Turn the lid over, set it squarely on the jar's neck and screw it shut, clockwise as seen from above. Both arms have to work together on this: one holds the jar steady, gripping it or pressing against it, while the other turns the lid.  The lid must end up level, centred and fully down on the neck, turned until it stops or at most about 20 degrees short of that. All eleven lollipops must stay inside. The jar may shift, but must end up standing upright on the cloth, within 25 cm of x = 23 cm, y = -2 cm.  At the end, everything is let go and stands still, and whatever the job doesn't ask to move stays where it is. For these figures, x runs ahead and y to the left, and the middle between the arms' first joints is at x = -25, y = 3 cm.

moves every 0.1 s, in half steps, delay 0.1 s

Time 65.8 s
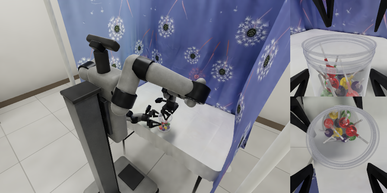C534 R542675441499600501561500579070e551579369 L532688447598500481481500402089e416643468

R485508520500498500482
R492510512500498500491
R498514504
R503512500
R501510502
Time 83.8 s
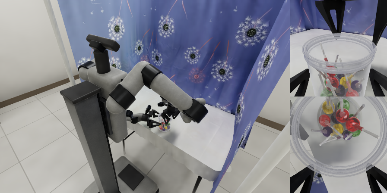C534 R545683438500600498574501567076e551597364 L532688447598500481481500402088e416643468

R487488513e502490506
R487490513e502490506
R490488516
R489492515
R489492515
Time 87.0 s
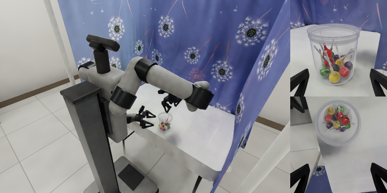C534 R544658439499600503572499570089e550577360 L520690447598503479479499402089e407640469

R508504488 L503486510
R506504492 L502492506
L502494506
L501494504
L503496503
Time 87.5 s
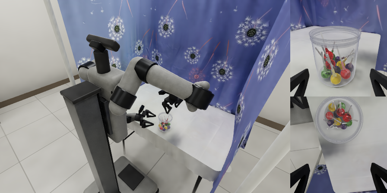C534 R545658438499600501573500569089e550577359 L520689448598501480480499402089e407639470

hold
hold
hold
hold
hold
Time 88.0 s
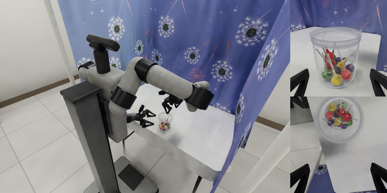C534 R545658437499600501573500568089e550577359 L520689448598501480480500402089e407639470

hold
hold
hold
hold
hold
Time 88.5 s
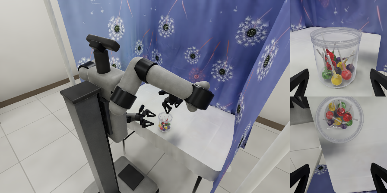C534 R545658437499600501573500568089e550577359 L520689448598501480480500402089e407639470

hold
hold
hold
hold
hold
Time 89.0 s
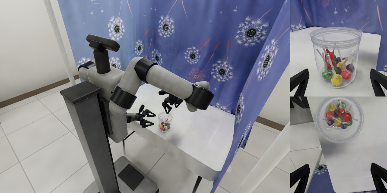C534 R545658437499600501573500568089e550577359 L520689448598501480480500402089e407639470

done
